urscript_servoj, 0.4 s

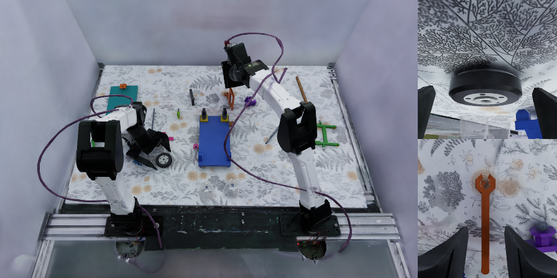R joints 27 134 128 -39 9 10, 547 -51 131, 68 17 -71, 24 -97 0, 32. L joints -1 104 62 -56 13 -58, 256 235 20, -13 -22 -97, 85 -53 1, 87. Camera -194 36 937, 50 1 -86, 0 -100 -1
servoj([0.4722, 2.3473, 2.2273, -0.6741, 0.1493, 0.1717]) # right
rq_move(165) # right
servoj([-0.0189, 1.8115, 1.0822, -0.9777, 0.2215, -1.0151]) # left
rq_move(14) # left

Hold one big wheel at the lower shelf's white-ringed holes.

rq_move(163) # right
servoj([-0.0216, 1.8260, 1.0754, -0.9646, 0.2235, -1.0318]) # left
rq_move(11) # left
